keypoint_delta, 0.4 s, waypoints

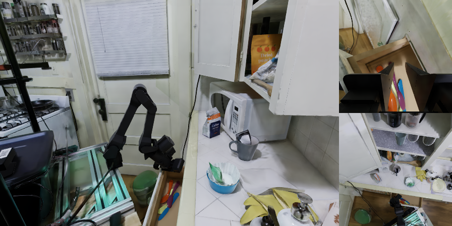R 11 602 702, 59 78 20, 71 -38 -59, 25. Camera 510, -2 36 93, 100 4 0

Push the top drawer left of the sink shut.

R498487504495503502500502492
